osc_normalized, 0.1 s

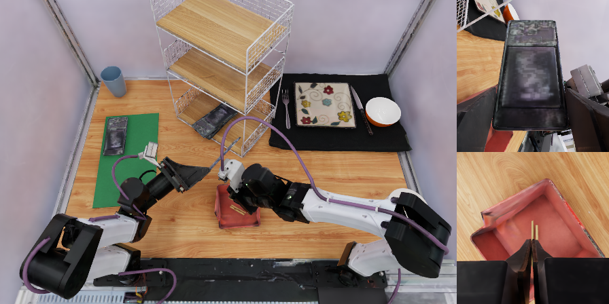R 191 6 101, 38 64 -67, 86 -51 0, 1. L 242 98 188, 65 -76 9, -40 -23 89, 75. Camera -162 5 971, 51 2 -86, 1 -100 -2

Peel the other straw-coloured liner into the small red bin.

[0.000, 0.000, 0.000, 0.000, 0.000, 0.000, 1.00, 0.000, 0.000, 0.000, -0.004, -0.001, -0.003, 0.21]
